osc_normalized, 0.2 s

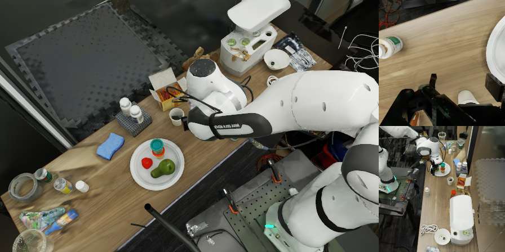R 427 119 163, -2 -2 -100, 12 99 -2, 69. Camera 55 379 1046, 40 -23 -89, -50 -87 -1

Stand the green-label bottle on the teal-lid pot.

[-0.044, -0.177, -0.032, 0.000, 0.000, 0.000, -0.67]
